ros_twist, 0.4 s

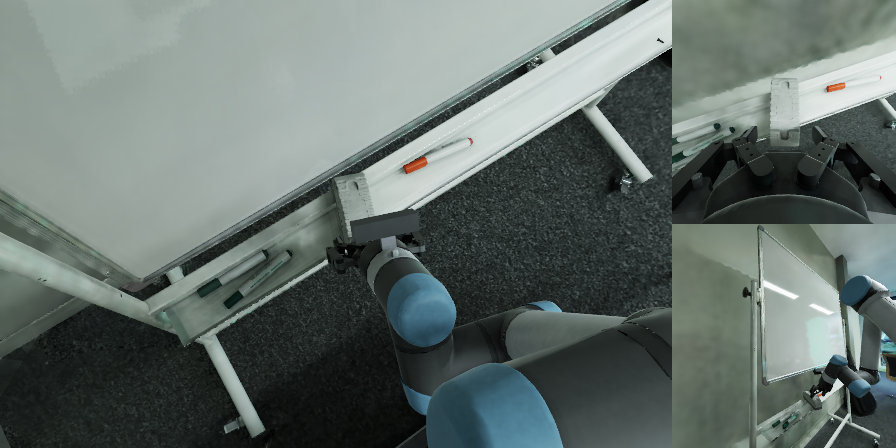R 534 -27 87, 55 -15 -82, -37 -93 -7, 85. Camera 366 154 1025, 22 -16 -96, -57 -82 0

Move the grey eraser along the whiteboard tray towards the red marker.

twist: {linear: {x: -0.038, y: 0.013, z: 0.039}, angular: {x: 0.00, y: 0.00, z: 0.00}}
gripper: {position: 0.085}
